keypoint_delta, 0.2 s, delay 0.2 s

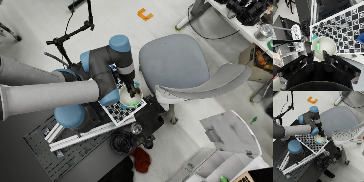R -28 871 231, 12 90 -43, -40 44 81, 31. Camera 1160, 0 97 26, 100 0 0

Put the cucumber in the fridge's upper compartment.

R502510494495505507503497493
